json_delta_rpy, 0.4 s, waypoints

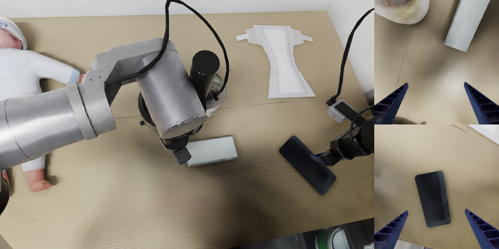R 296 -304 125, 17 2 -98, 49 -87 6, 103. L 328 147 148, 9 -12 -99, -88 -47 -2, 102. Camera 152 199 709, 34 -18 -93, -7 -98 16

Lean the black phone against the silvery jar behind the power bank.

{"right": {"position": {"x": -22.5, "y": -16.0, "z": -51.1}, "rotation": {"roll": -5.2, "pitch": 12.4, "yaw": 4.4}}, "left": {"position": {"x": 6.6, "y": 82.3, "z": 11.6}, "rotation": {"roll": -3.5, "pitch": -1.1, "yaw": 10.2}, "grip": 1.00}}
